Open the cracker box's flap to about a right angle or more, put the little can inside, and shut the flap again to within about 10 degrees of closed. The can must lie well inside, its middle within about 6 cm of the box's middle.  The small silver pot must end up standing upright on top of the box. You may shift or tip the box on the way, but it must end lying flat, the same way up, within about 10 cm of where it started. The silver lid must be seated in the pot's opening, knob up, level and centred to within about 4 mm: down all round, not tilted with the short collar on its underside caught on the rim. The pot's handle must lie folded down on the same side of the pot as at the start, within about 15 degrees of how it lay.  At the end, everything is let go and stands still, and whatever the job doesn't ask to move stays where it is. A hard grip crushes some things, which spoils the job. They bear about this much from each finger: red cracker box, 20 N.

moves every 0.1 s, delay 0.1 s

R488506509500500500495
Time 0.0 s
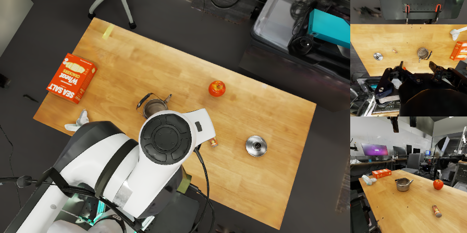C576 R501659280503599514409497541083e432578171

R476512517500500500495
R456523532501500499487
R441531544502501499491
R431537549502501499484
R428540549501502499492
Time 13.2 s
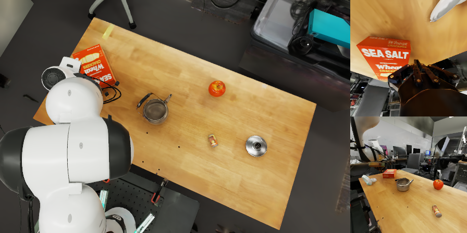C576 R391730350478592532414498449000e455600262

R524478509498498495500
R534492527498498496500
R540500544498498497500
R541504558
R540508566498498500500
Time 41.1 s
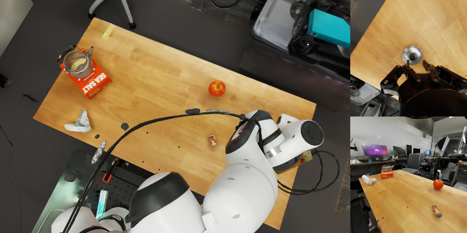C576 R590730281500600500407500463045e503603229

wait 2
R503509500
R505517501
R506524502
R507529503
R508531505
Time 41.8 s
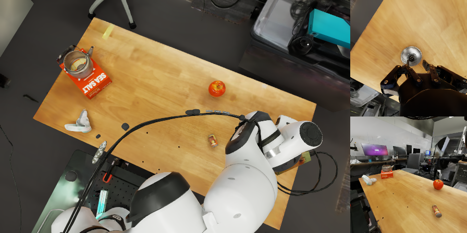C576 R590732280499600500407499463045e504604229

R509530506
R510522506
R511515506
R512509507
R512506507
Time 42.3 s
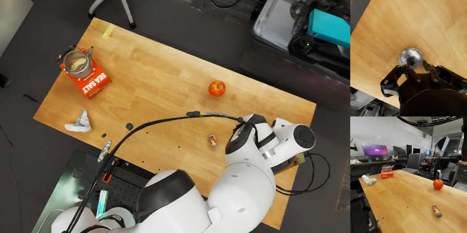C576 R589739279498600500407498463045e506607229

R509506506
R506505504
R503504502499499499460
R501502500499499499460
R500500499499499500460
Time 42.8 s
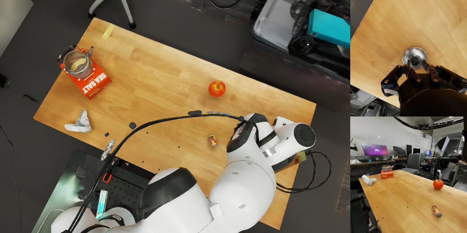C576 R592741281500600501407500463038e507609231

R500499498499500500468
R500498498499500500476
R499499498499500500476
R498499499500500500476
R498499499
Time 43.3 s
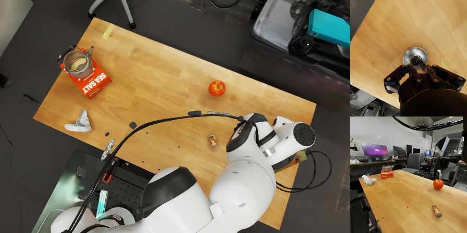C576 R592741281501600500407501462024e507609231

R498499499
R498499499
R498499499
R497484500
R495469500
R479459507500499500490
R461454514
R433460524499498502490
R412467530499497502490
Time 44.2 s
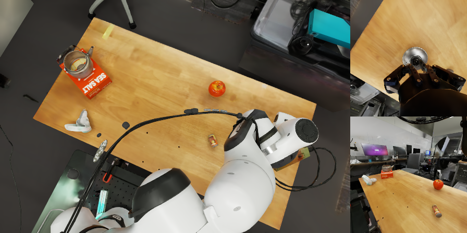C576 R589732285502600501408502461024e503604231

R399473533499497502490
R396476532499497501490
R398477531500497500490
R401477529500497499490
R404477529500497499490
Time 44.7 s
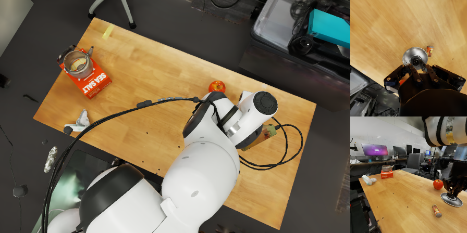C576 R555724301499600500411499455024e487591233

R405477529
R407477530500498498490
R408477531501498498490
R409477532501497498490
R410477532501497498490
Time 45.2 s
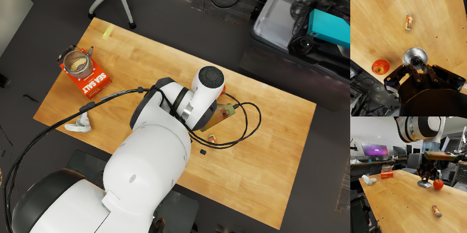C576 R519718315499600499414499450024e472583233

R411478532501497498490
R411478532501498499490
R412478532500498499490
R413478532499498499490
R413478533499497499490
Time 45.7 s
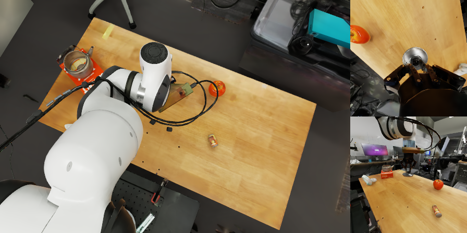C576 R483711330500600501417500444024e460580234

R414478536499497499490
R415478538499497499490
R415479540498498500490
R414482543498498500490
R414484545498498501490
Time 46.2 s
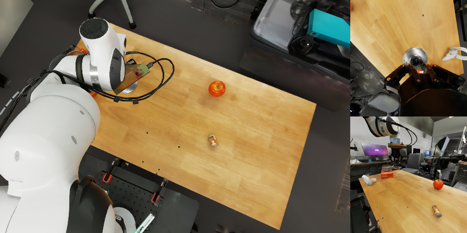C576 R451704342501600502420502440024e453580237

R413486547498498501490
R413487548498498501490
R416488547498498501490
R418489546497498501490
R430492541497498501490
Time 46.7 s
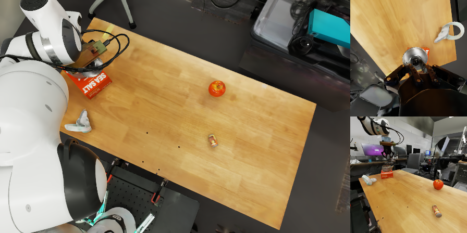C576 R414697357501600502424502435024e446586249

R441495537
R460503529
R475509522
R488509515
R496506510
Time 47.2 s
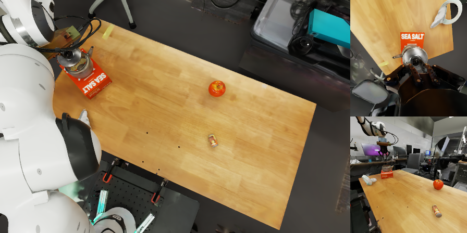C576 R395696367500600501426501432024e441595259

R499502506
R500499503
R499498502
R499499501
hold
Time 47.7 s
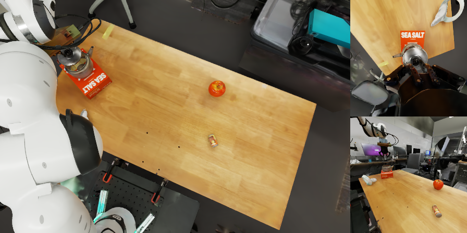C576 R394697368500600500426500433024e441598261

hold
hold
hold
hold
hold
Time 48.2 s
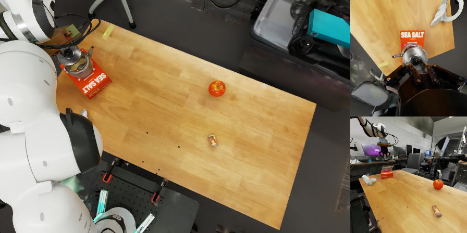C576 R394697368500600500425500434024e440599262

hold
R500504499494499498490
R500510498487499496490
R499514500482499495490
R497518504481499496490
R496522508486499498490
R496524510491499500490
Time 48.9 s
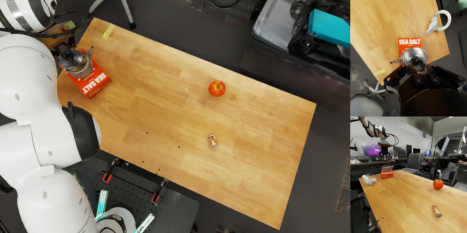C576 R395699365507598484425494435024e437606267

R497523510496498501490
R499520508498498502490
R499511505499498502490
R500504504500498502490
R499500506500497502490
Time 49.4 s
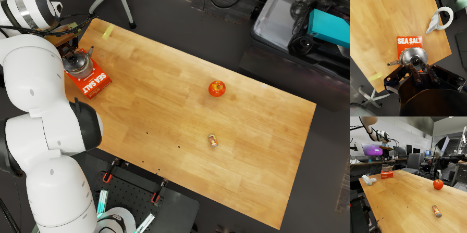C576 R394708367508597476424490436024e434617274

R498498508501497502490
R497499509501497502490
R498500510501497502490
R499502508504497502490
R500503506506497503490
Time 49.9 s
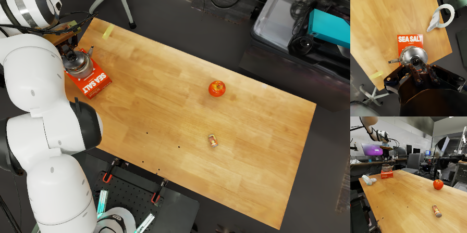C576 R394707369507597478423491436024e433618274

R500505503509497504490
R501506499511497504490
R504505494512497504490
R506506491513498504490
R506506488512498504490
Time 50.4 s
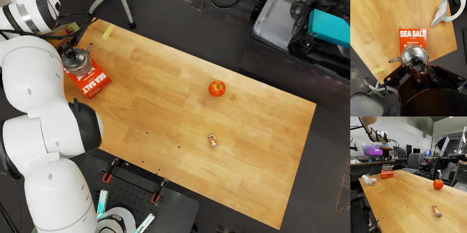C576 R393708372504599488425495434024e435613272

R506506486512499504490
R505505486508499503490
R505505486505499502490
R504503487
R504502488
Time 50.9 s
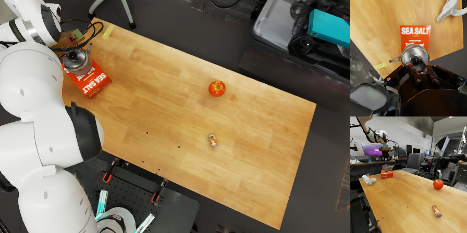C576 R393709372501600499426500433024e438606267

R503502488
R503502489
R503502489
R502502491
R501502493
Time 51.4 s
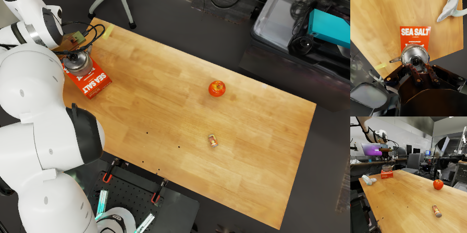C576 R394709370500600500426500433024e439604266

R500502496
R499502498
R499502500
R499502501
R499502501
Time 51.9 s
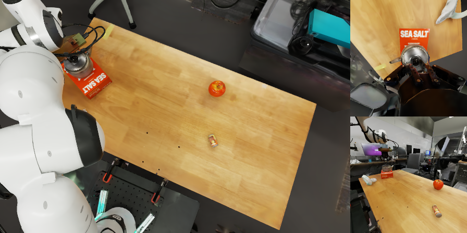C576 R394710369501600500426501433024e440602265

R499502501
R499502501
R499502501
R499502501
R499502501
R499502501
R499502501
R499502501
R499502501
R499502501
R499502501
R499501501500500500518
R499501501500500500518
R499501501500500500518
R499500502500500500511
R499496503
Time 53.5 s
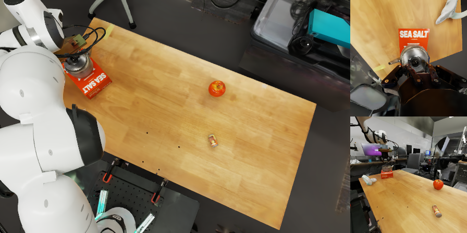C576 R394711368501600499426500433040e440603266

R500495503
R500495503
R500496502
R500497501
hold
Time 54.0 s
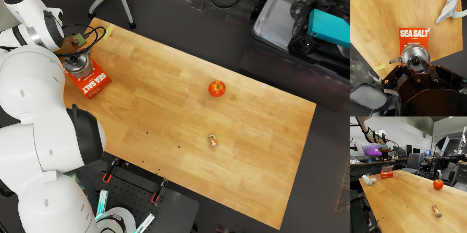C576 R394710369500600500426500433042e440603266

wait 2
R501488499
R501477499
R510475491500500505492
R517476482500499510492
R536483464501496521476
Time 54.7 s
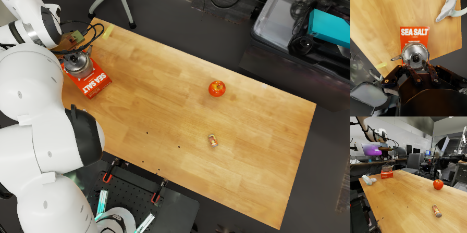C576 R394707370500600501425501433041e440602265

R553489450502495531483
R563503442504494533468
R566515439505495531479
R548537449505496522483
R528554461505497514489
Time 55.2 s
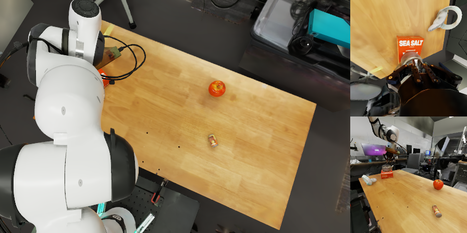C576 R412705358461592500434472430006e459593254

R508560476504498507500
R495559487503498504500
R493544495503499503500
R497532499503499501500
R501520501503499500500
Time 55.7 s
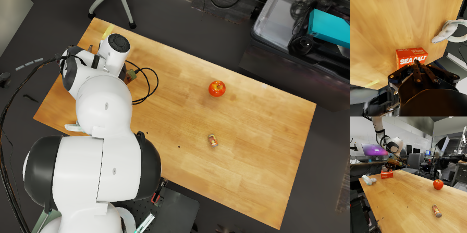C576 R416725349452588500438466429000e468597256

R504513502503499499500
R504506503503499498500
R504503503503499498500
R504502503503499498500
R504502502503499499500
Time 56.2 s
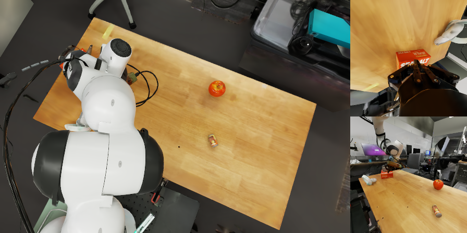C576 R415729349451587501438466430000e469600259

R505502502503499499500
R505502502503499499500
R504502501
R502502499
R500501498
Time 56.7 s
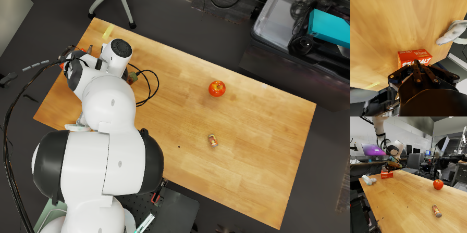C576 R416729350452588502438468428000e469600259

R499501498
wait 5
R501501499
R501503498499501500500
R500507498
R500511498
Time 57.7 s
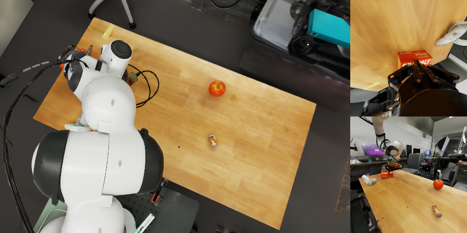C576 R416730350452588502438469428000e469600259

R498513499
R498514499
R497515499
R497516499
R499517499497501498500
R500518499494501495500
R502519500489501491500
R503521500485501488500
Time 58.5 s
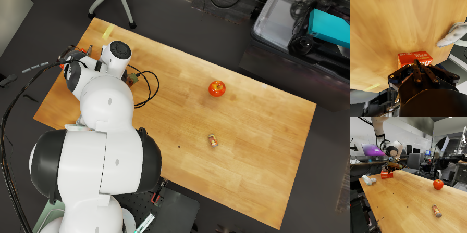C576 R417731349454589501437469429000e467600259

R504522501483501486500
R504523502482501485500
R504524503482501485500
R505524503482501485500
R505524503482502486500
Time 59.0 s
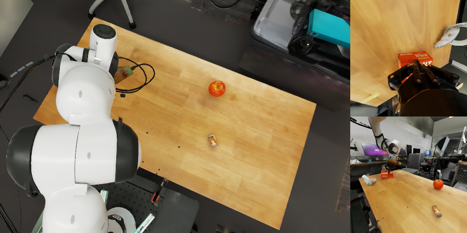C576 R417731349469594485432467434000e457601263

R505524504483502487500
R502518502487502490500
R500512500491502493500
R499503500495502496500
R499494501496502497500
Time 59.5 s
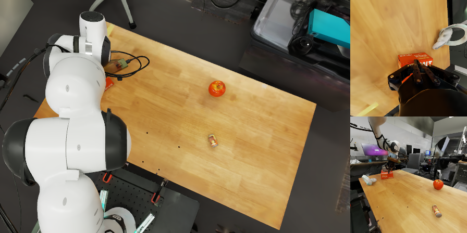C576 R416731350479594473429466438000e452605267

R500489499505502505500
R501485497513502512500
R502486495520502518500
R507488490523501521500
R508495487520500518500
